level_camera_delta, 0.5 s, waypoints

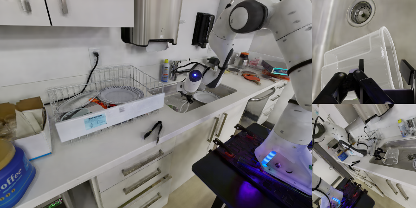R 257 534 999, 8 77 64, 63 45 -63, 60. Camera 532, 3 51 86, 100 -7 0

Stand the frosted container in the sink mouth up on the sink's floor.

R487555534501499498499
